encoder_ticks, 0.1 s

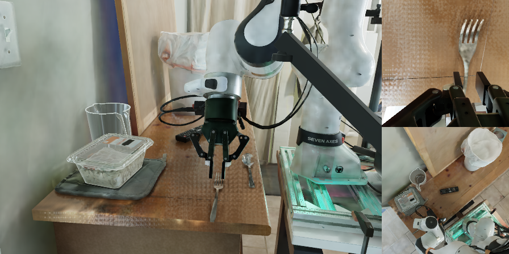R joints 35 -8 15 -158 61 158 -95, 278 340 45, 0 41 -91, -100 0 0, 22. Camera 215 1003 356, 17 -94 -29, -98 -18 0
2446,1956,2219,254,2744,3845,966,22

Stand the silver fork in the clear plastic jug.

2458,1960,2219,261,2783,3845,923,22
